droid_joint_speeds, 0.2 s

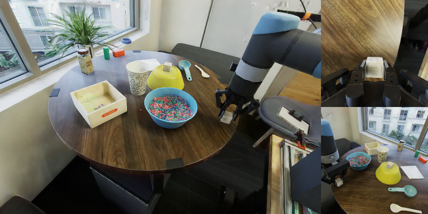R joints -193 -87 138 -141 -90 67, 391 49 43, 0 1 -100, -98 -18 0, 28. Camera 422 509 396, 33 -67 -67, -85 -51 9

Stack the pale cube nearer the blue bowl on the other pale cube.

[-0.02, -0.27, -0.50, 0.76, 0.00, -0.03, 1.00]
